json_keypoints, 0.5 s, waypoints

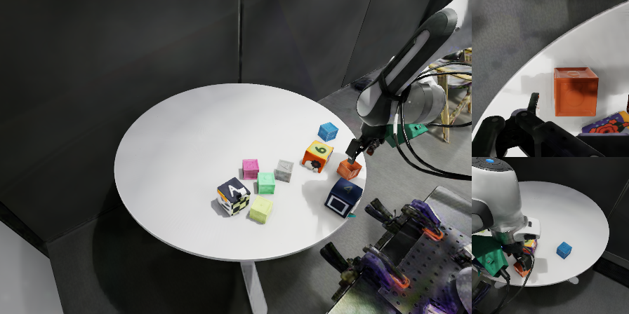R 410 -208 95, -2 0 -100, 18 98 0, 88. Camera 218 488 676, 55 -45 -70, -62 -78 1
{"arm": {"points": [411.7, -208.1, 215.3, 399.8, -261.0, 95.4, 419.4, -154.6, 95.3]}}

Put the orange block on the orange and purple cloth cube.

{"arm": {"points": [431.6, -216.4, 183.1, 422.2, -269.4, 62.9, 441.2, -162.9, 63.2]}}
